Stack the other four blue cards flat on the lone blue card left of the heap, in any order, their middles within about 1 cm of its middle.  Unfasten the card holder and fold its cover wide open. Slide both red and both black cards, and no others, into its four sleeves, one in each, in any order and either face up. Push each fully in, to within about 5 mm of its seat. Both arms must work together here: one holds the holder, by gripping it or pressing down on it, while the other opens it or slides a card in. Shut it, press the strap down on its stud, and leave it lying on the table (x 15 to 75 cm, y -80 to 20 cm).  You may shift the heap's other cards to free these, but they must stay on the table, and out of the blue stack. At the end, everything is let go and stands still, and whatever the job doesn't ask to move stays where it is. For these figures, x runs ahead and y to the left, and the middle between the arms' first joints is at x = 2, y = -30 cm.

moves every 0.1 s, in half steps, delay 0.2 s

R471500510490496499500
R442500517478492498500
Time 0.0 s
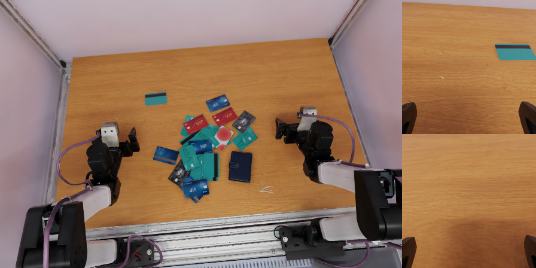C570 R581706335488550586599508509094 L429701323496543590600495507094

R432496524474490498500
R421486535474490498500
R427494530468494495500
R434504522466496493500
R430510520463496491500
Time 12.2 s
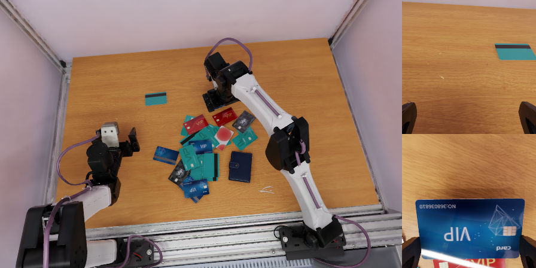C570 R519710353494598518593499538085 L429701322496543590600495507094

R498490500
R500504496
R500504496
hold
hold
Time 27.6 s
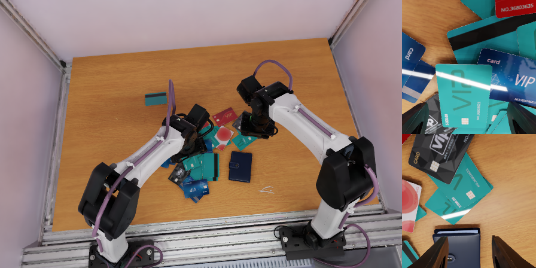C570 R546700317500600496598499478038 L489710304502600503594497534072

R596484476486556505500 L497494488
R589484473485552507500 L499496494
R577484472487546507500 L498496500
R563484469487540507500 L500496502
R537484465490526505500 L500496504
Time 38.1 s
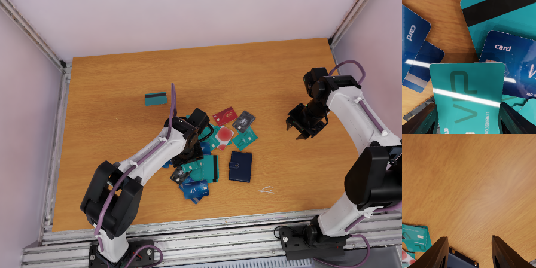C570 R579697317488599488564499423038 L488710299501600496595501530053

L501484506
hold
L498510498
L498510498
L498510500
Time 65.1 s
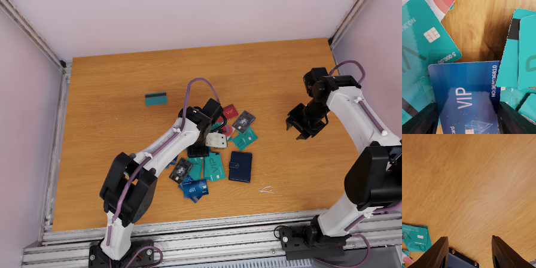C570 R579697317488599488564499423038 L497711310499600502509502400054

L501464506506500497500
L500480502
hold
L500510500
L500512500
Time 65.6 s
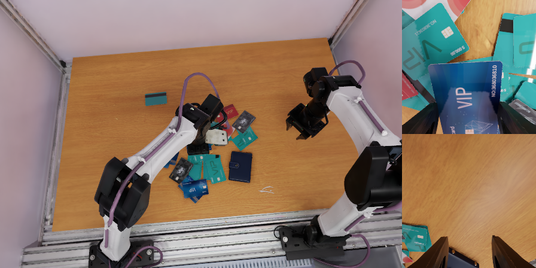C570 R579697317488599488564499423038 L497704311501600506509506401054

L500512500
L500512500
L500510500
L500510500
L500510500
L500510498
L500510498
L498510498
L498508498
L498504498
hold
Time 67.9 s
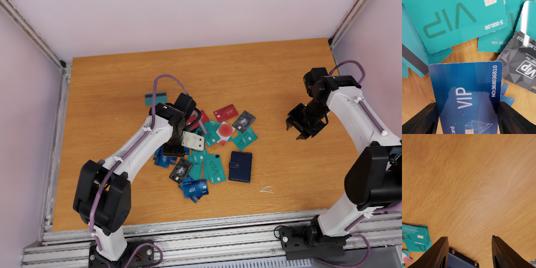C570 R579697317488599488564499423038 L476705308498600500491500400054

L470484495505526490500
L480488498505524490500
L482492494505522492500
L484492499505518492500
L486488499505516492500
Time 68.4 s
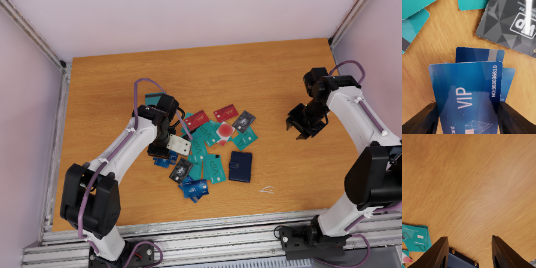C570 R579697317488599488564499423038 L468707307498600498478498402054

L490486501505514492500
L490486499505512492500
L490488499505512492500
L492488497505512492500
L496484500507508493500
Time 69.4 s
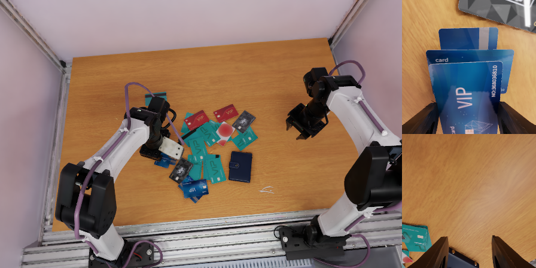C570 R579697317488599488564499423038 L463709306499600497470497405054

L502488500
hold
hold
L500504496
L500504498
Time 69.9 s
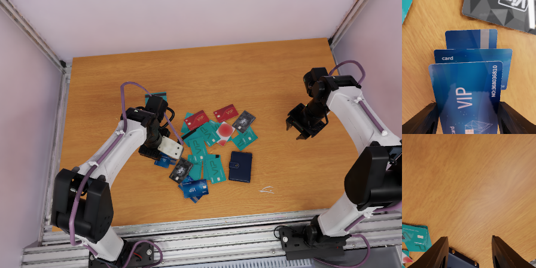C570 R579697317488599488564499423038 L464706307502600500469501405054

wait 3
L513514493500502500500
L523524488
L525526486
L527528492
L522528500
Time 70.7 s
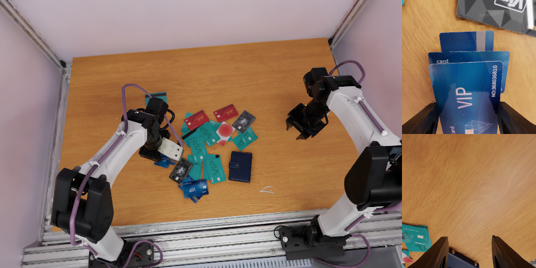C570 R579697317488599488564499423038 L464709305502600499468499405054

L514526501
L510528501
L510530501
L510530499
L510532499
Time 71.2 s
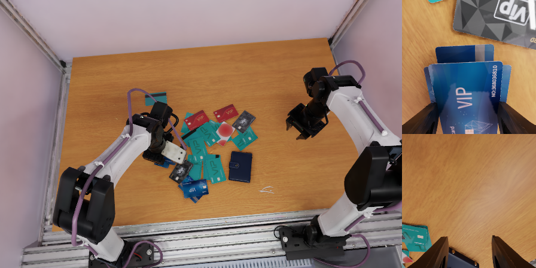C570 R579697317488599488564499423038 L466711304502600501468501405054

L508534497
L508532497
L508530497
L508524499
L508520497
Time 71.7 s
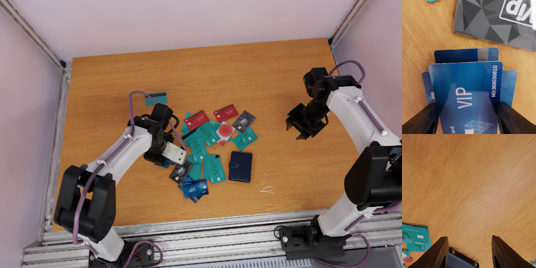C570 R579697317488599488564499423038 L466714305502600501468502405054

L508520495
L508518495
L508518495
L506516495
L502510496
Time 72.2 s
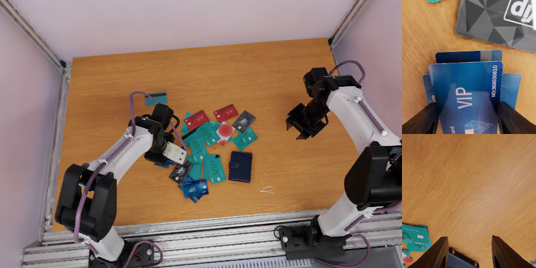C570 R579697317488599488564499423038 L467715305503600501468502405054

hold
hold
hold
hold
hold
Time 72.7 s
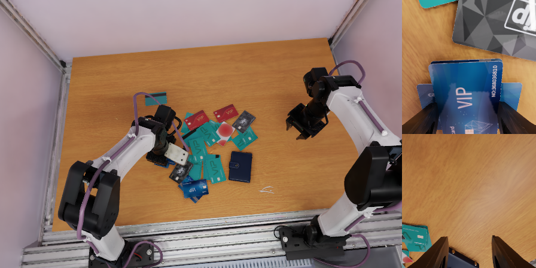C570 R579697317488599488564499423038 L467716304502600500468501405054

L498500500500502500514
hold
L500500502500502500496
L500498502500502500494
L500498502500500498494
hold
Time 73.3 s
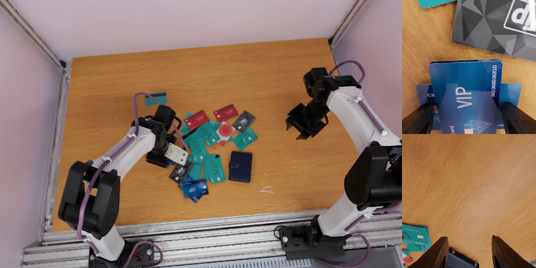C570 R579697317488599488564499423038 L467716304502600500468500405056

hold
hold
hold
hold
hold
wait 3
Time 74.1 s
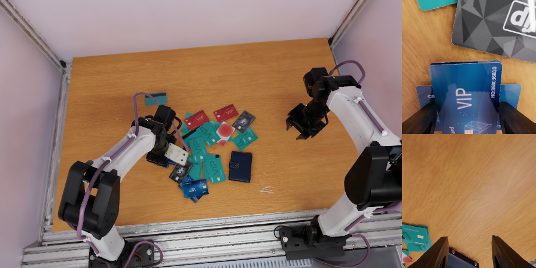C570 R579697317488599488564499423038 L468716304503600500468500405057

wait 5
L500496500
L500492500
L500484500
L500478500
L500466500
L500454500
L500442502
L500434500
L520438478504490500506
L538446453502480502506
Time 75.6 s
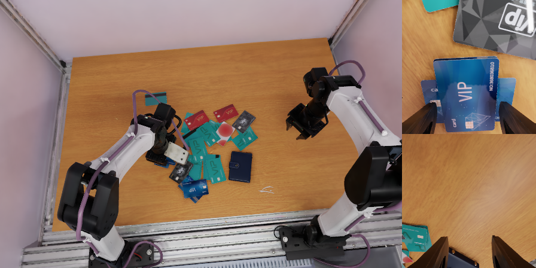C570 R579697317488599488564499423038 L468712305503600499468500405057

L545456440500472502500
L555472426498468504505
L549488420496462504500
L547496420496458506500
L551496420497456506500
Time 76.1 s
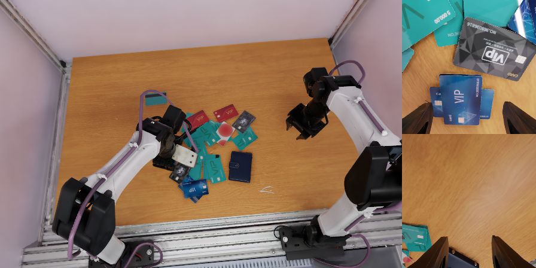C570 R579697317488599488564499423038 L477705296504600501477502403067

L553494426502454504500
L546494434502456504500
L530494450504462504500
L523500466504464504500
L516508473504468504500
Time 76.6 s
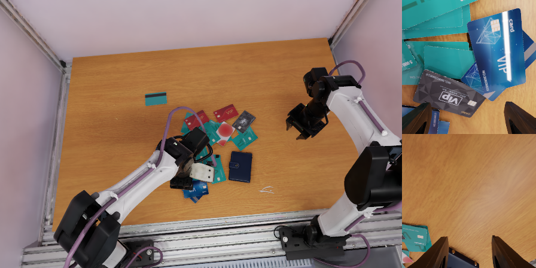C570 R579697317488599488564499423038 L489705282502600498494499400067

L514512475504472502500
L512512479506476503500
L511512485506480503500
L511508489506482503500
L511508491506484503500
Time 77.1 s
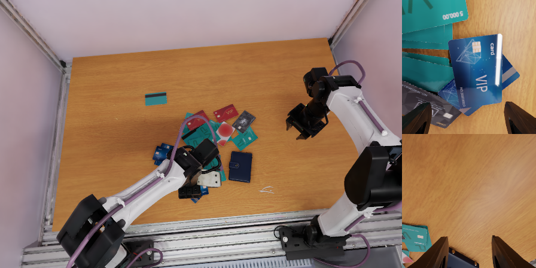C570 R579697317488599488564499423038 L492708277501600497507497400067

L509510491506486503500
L507512489504486502500
L503512490504488504500
L500508496504490504500
L498508498504492504500
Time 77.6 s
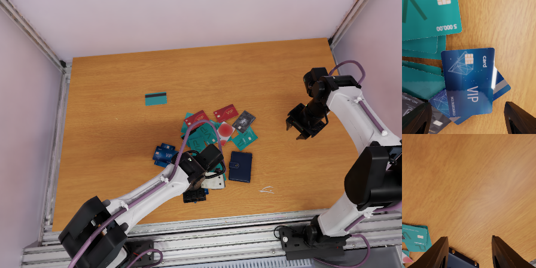C570 R579697317488599488564499423038 L494708275502600498513498401067

L496508500504494504500
L496508500504496504500
L496508498504496504500
L496506498
L496504500
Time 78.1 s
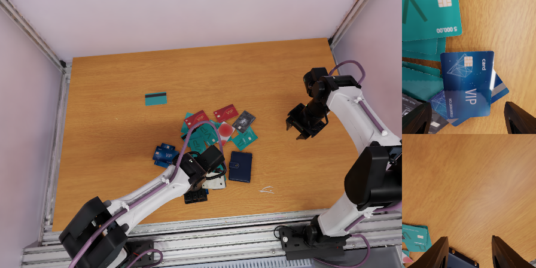C570 R579697317488599488564499423038 L495709275501600499515499401067

hold
hold
hold
hold
hold
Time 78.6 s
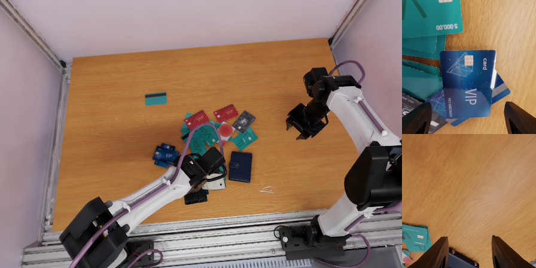C570 R579697317488599488564499423038 L494709274500600500516500401067

L502502500506502501500
L504502498512504501500
L504512498512504501500
L506514501510502499500
L507516509508500497500
L507516511506498497500
L507514509
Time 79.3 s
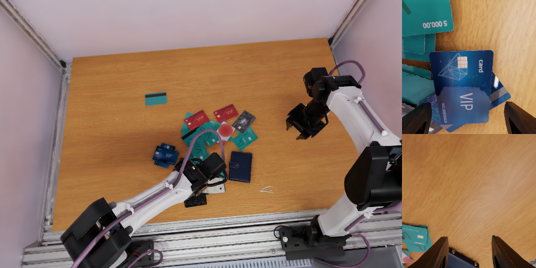C570 R579697317488599488564499423038 L494713273498600504515504401067

L505514506
L504516504
L502516502
L500516500
L498516498
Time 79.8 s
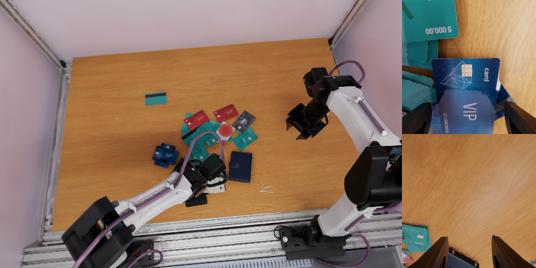C570 R579697317488599488564499423038 L494715274499600505515506401067

L498516498
L498512498
L498512498
L498510498
L498510498
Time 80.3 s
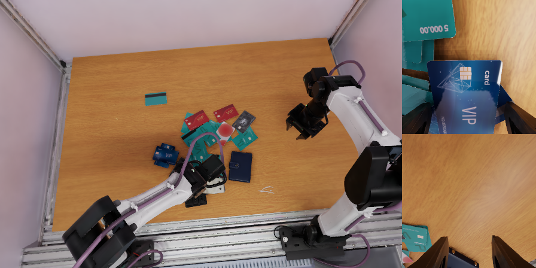C570 R579697317488599488564499423038 L494716274499600506515506401067

L498510498
L498510498
L498510498
L498510498
L498510498
L498510498
L498510498
L498510498
L498510498
L498510498500500500495
L498510498500500500495
L498510498500500500494
L498510500500500500494
L498510500500500500495
L498510500500500500494
L498510500500500500494
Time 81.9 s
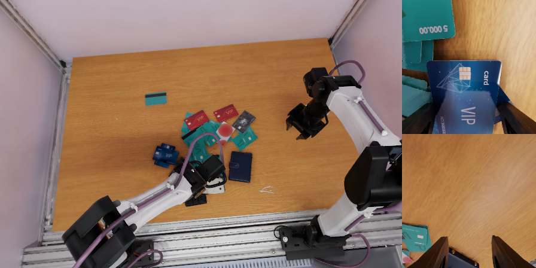C570 R579697317488599488564499423038 L494716274499600506515506401059

L498510500500500500494
L498510498500500500494
L498510500500500500494
L498510500500500502495
L498510500500500502507
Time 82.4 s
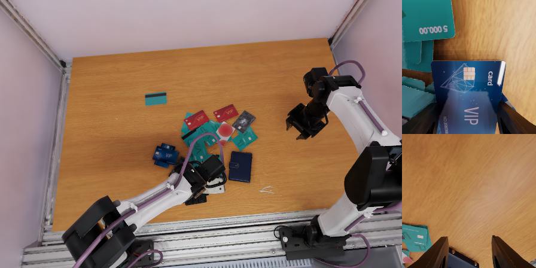C570 R579697317488599488564499423038 L494716274500600506515506401053

L498496500
L498484500
L498466498
L498448500
L500432500
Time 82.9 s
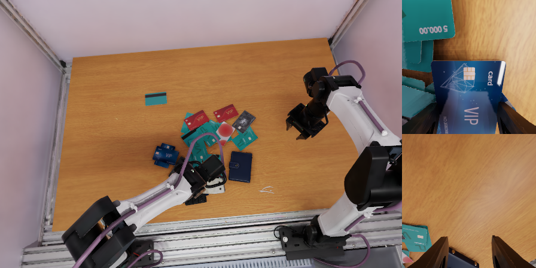C570 R579697317488599488564499423038 L494716274500600506515506401053

L504420504
L506430504504500496500
L504450502
L502466500
L504472502
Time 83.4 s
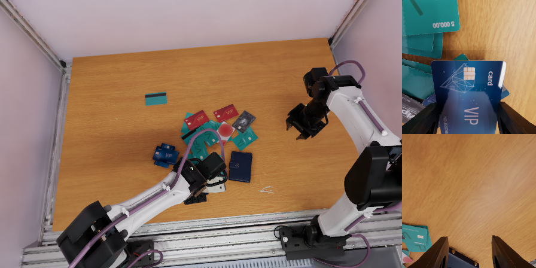C570 R579697317488599488564499423038 L494709274499600505515506401053

L506472504
L508472505
L508476505504502494500
L506480504
L504490502
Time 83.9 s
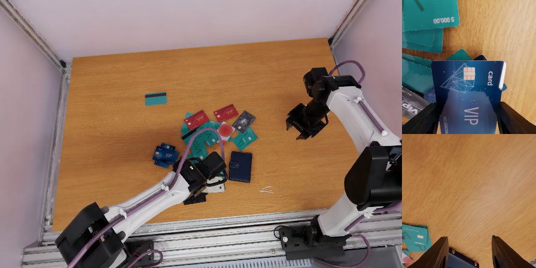C570 R579697317488599488564499423038 L494707274498600506515506401053

hold
hold
L500504500
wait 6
L500504498
L478494518498508502500
L459484539496516502500
L456482540496518500500
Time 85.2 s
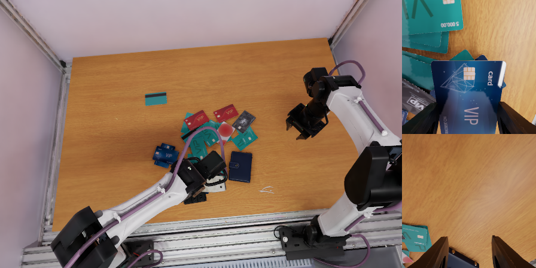C570 R579697317488599488564499423038 L494705274500600507514507401053

L447484554496520500500
L446490550494526497500
L450490546494526497500
L445494553494526497500
L443498555494530497500
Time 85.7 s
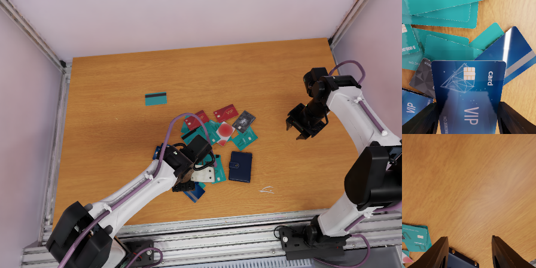C570 R579697317488599488564499423038 L484703285500600506504506400053

L450502550492530497500
L443506551492530499500
L450506546490528499500
L454506542492528499500
L465506529492522497500
